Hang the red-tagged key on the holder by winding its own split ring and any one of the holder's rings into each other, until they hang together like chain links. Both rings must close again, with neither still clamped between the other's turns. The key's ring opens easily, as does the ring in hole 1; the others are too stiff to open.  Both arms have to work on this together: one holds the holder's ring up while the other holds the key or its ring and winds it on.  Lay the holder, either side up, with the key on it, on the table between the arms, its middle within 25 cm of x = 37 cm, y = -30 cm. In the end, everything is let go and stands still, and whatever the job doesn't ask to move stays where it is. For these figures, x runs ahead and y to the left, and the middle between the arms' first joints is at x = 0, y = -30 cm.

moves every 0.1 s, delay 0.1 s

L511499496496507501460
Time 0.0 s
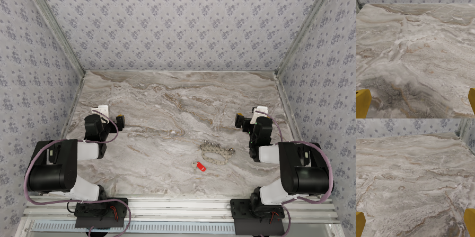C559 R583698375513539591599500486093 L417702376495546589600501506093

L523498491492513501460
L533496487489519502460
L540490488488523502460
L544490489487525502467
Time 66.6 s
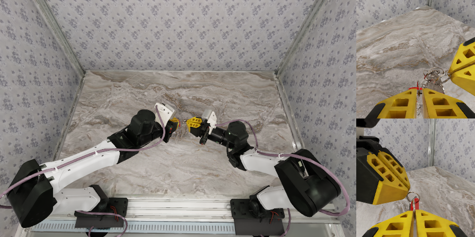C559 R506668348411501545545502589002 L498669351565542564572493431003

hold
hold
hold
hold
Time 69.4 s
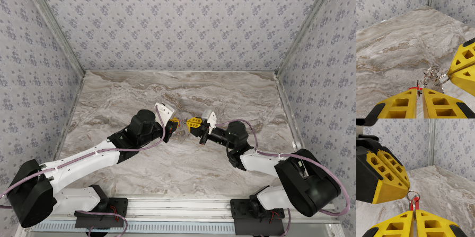C559 R506668348411502545545502589002 L498669351565542564572493431003

hold
hold
hold
hold
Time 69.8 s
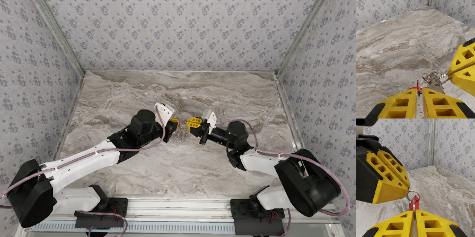C559 R506668348411502545545502589002 L498669351565542564572493431003

hold
hold
hold
hold
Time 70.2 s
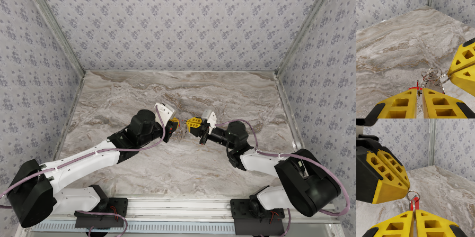C559 R506668348411502545545502589002 L498669351565542564572493431003

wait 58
L502500500
L503501500
L504501500
L505501500
L505499501
L504498502
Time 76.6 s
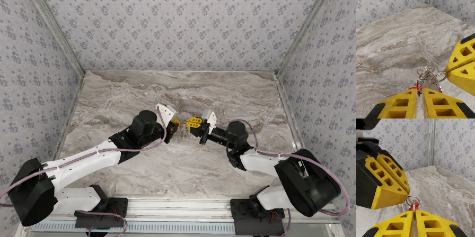C559 R506668348411502545545502589002 L499671350565544562571493430003

L504497503
L504496503502498498498
L505495503502498498498
L505495503501498498498
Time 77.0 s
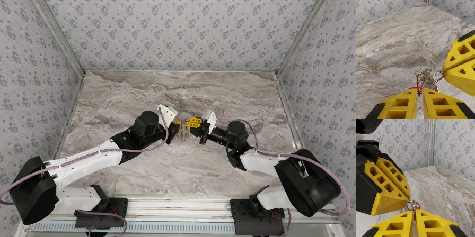C559 R506668348411502545545502589002 L500672350565544562571494430003

L503496503
L502495503
L501495503
L501496503
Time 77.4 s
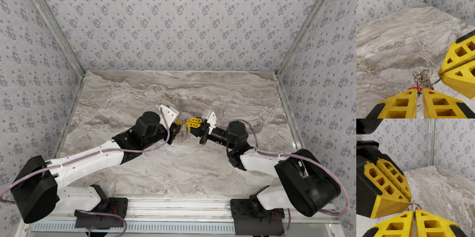C559 R506668348411502545545502589002 L501672350565544562571494430003

L501496503
L501496503
L500496503
L500496502
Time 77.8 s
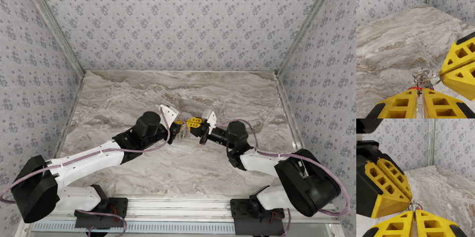C559 R506668348411502545545502589002 L501671350565543563572493431003

L500497502
L500497502
L500497501
L500498501
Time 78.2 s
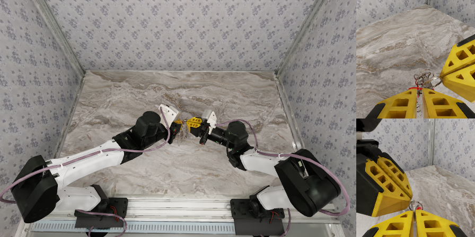C559 R506668348411502546546502589002 L501671351564543564572493431003

hold
hold
hold
L500502499
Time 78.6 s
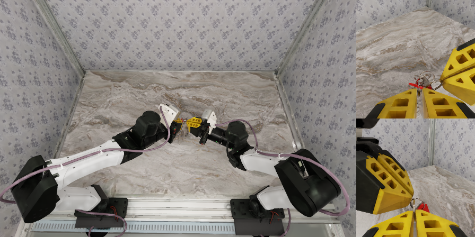C559 R506668348411502546546502589002 L501670351564542564573493432003

L500502499
L500502499
L500502499
hold
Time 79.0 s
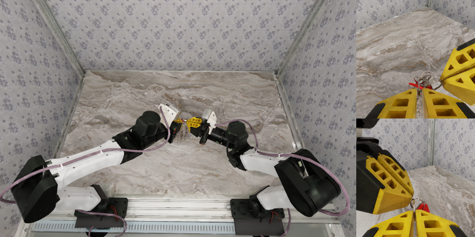C559 R506668348411502546546502589002 L501670351564542564573493432003

hold
hold
hold
hold
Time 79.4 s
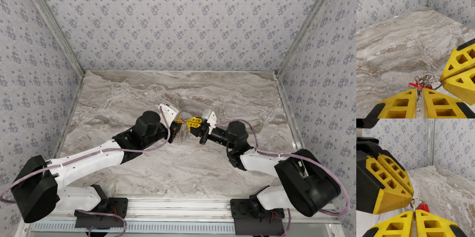C559 R506668348411502546546502589002 L501670351564542564573493432003

hold
hold
hold
hold
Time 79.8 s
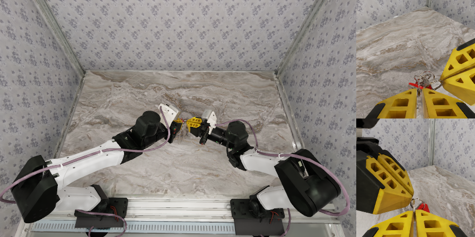C559 R506668348411502546546502589002 L501670351564542564573493432003

hold
hold
hold
hold
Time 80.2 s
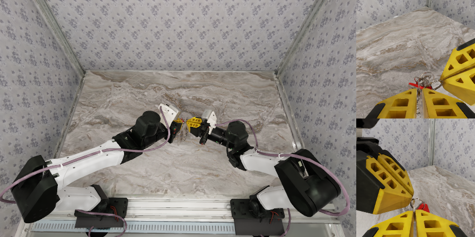C559 R506668348411502546546502589002 L501670351564542564573493432003

hold
hold
hold
hold
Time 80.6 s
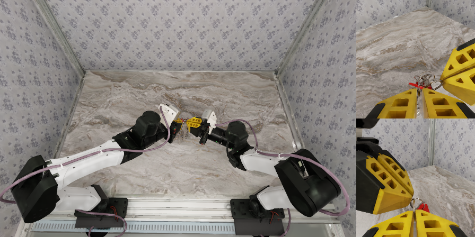C559 R506668348411502546546502589002 L501670351564542564573493432003

hold
hold
hold
hold
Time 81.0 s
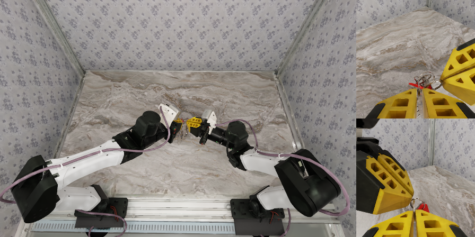C559 R506668348411502546546502589002 L501670351564542564573493432003

hold
hold
hold
hold
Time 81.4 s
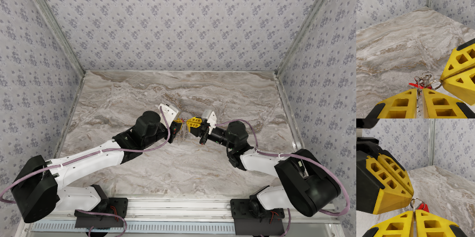C559 R506668348411502546546502589002 L501670351564542564573493432003

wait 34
L500501499
L501501498
L501502498
L501502498
L501502498
L501502498
L501502498
hold
hold
hold
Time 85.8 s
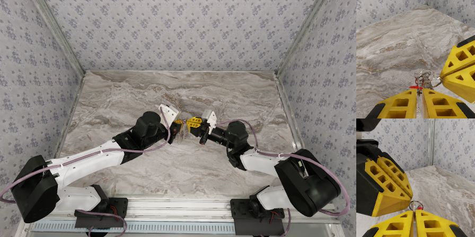C559 R506668348411502546546502589002 L501671351564543564572493431003

hold
L499497502
L499497502
L500498502
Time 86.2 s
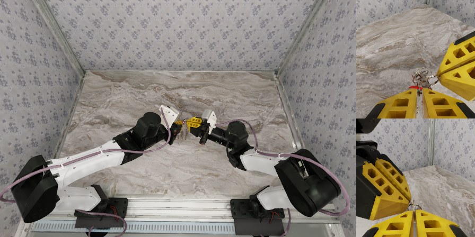C559 R506668348411502546546502589002 L501671350564543563572493431003

L500498502
L500497502
L500497501
L500498501
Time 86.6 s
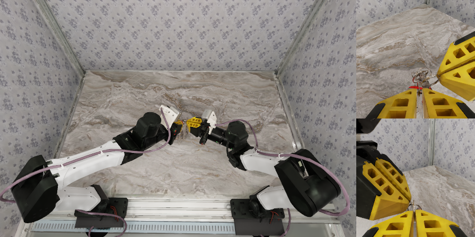C559 R506668348411502546546502589002 L501671350564543563572493431003

L500498501
L500498501
L499498501
hold
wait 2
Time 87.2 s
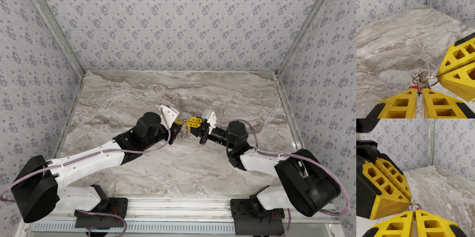C559 R506668348411502546546502589002 L501671350565543563572493431003

hold
hold
hold
hold
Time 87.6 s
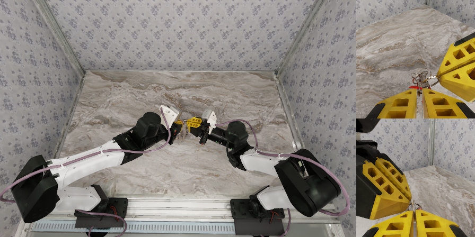C559 R506668348411502546546502589002 L501671350565543563572493431003

hold
hold
hold
hold
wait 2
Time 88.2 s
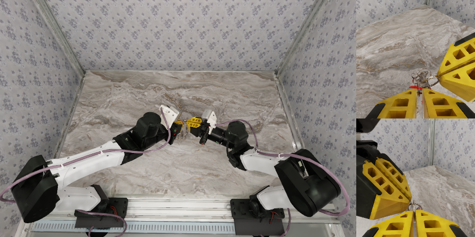C559 R506668348411502546546502589002 L501671350565543563572493431003

hold
hold
hold
hold
hold
hold
hold
hold
hold
hold
hold
hold
hold
hold
hold
L501499500
hold
L501499501
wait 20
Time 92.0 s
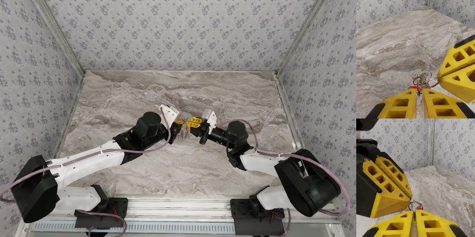C559 R506668349411502546546502589002 L502671350564542564572493431003

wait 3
L500501500
L501501499
L501501498
L502501498
L502501498
L503501498
L502501497
L502501497
L502501497
L502501497
L502501497
L502501497
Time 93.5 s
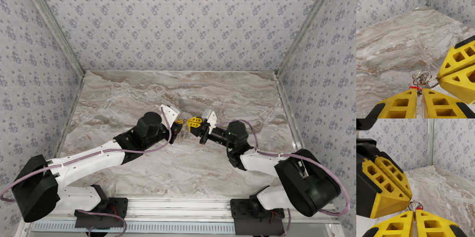C559 R506668349411502546546502589002 L502670351564542565573494432003

L501501498
L501501498
L501501498
L501501498
L501501498
L501501498
L501501498
L501501498
L501501498
hold
L501501498
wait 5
L500501498
L500501497
L499501497
L499501496
L498501495
L498501494
L497501494
L497501493
L496501492
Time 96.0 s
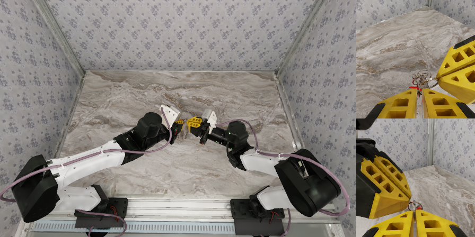C559 R506668349411502546546502589002 L502670350564542565573494432003

L496502492
L496503493
L497503494
L497503494
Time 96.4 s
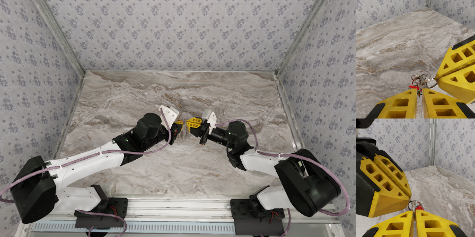C559 R506668348411502545545502589002 L502670350564541565573493432003

L497503494
R501500501 L497503494
L497503495
R502500502 L498503497
